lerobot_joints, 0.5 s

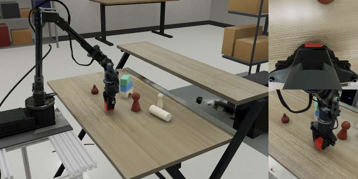R joints -9 4 41 -1 45 -1, 242 -40 30, 0 0 -100, -16 -99 0, 29. Camera -170 -907 498, 47 79 -39, 86 -51 1
{"j1.pos": -9.0, "j2.pos": 3.8, "j3.pos": 41.2, "j4.pos": -1.1, "j5.pos": 44.6, "j6.pos": -1.1, "grip.pos": 56}

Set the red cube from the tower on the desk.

{"j1.pos": -8.9, "j2.pos": 6.3, "j3.pos": 41.7, "j4.pos": -0.7, "j5.pos": 41.4, "j6.pos": -1.6, "grip.pos": 0}
